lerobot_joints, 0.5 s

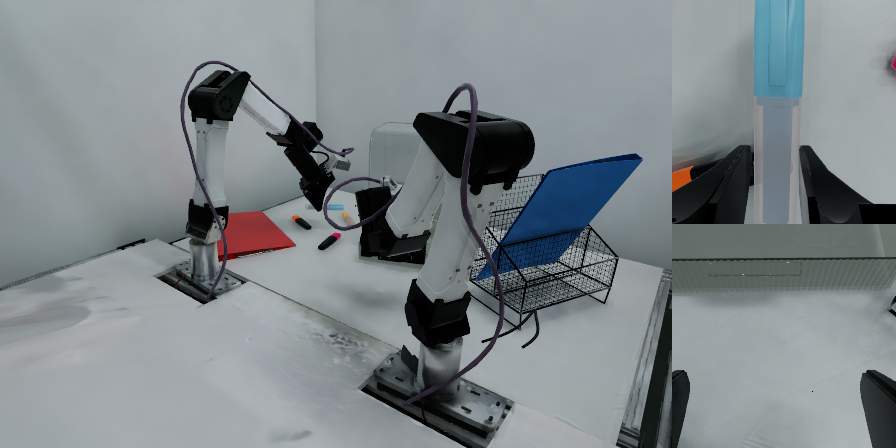R joints 61 76 16 36 46 15, 233 -88 103, 92 25 -30, 28 -96 5, 83. L joints 7 100 64 -24 17 39, 400 290 84, 49 -28 -83, -64 -76 -12, 21. Camera -548 -538 516, 72 58 -37, 63 -78 0
{"right_j1.pos": 60.6, "right_j2.pos": 75.6, "right_j3.pos": 15.6, "right_j4.pos": 35.9, "right_j5.pos": 46.3, "right_j6.pos": 15.3, "right_grip.pos": 93, "left_j1.pos": 6.8, "left_j2.pos": 99.6, "left_j3.pos": 64.1, "left_j4.pos": -23.9, "left_j5.pos": 17.5, "left_j6.pos": 39.4, "left_grip.pos": 23}

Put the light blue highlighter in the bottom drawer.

{"right_j1.pos": 60.9, "right_j2.pos": 75.7, "right_j3.pos": 15.9, "right_j4.pos": 38.4, "right_j5.pos": 45.1, "right_j6.pos": 15.1, "right_grip.pos": 93, "left_j1.pos": -19.4, "left_j2.pos": 81.5, "left_j3.pos": 48.1, "left_j4.pos": -23.9, "left_j5.pos": 15.9, "left_j6.pos": 50.0, "left_grip.pos": 6}
